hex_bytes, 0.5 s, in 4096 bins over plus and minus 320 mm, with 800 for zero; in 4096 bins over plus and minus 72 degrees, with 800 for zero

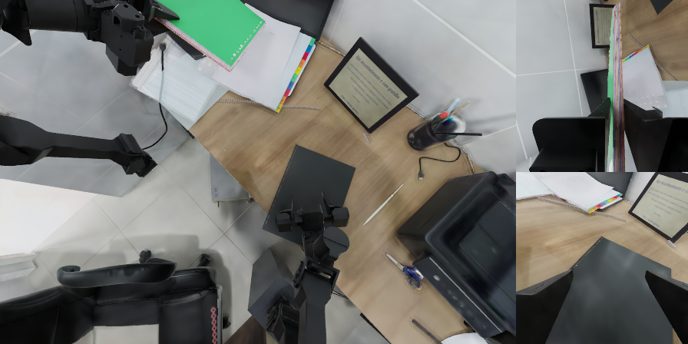R 141 680 62, 0 49 87, 98 -16 9, 86. L -146 342 331, 66 60 44, -50 80 -34, 7. Camera 762, 0 98 20, 100 0 0

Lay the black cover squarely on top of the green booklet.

7358638127AE7A793100F800800800800800800FFF
